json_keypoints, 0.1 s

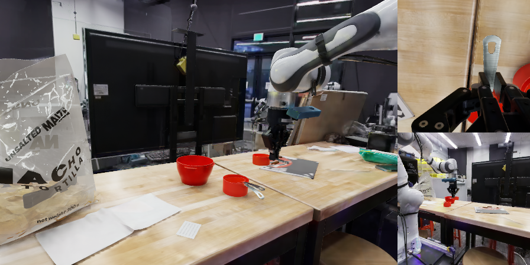R 440 -60 126, 3 -2 -100, -1 100 -2, 14. Camera -7 616 330, 78 -60 -17, -60 -80 4
{"arm": {"points": [435.9, -57.0, 245.9, 439.9, -76.7, 126.4, 439.6, -42.8, 125.6]}}

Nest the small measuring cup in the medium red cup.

{"arm": {"points": [447.8, -15.7, 243.6, 447.0, -27.5, 123.8, 447.0, -7.5, 123.5]}}
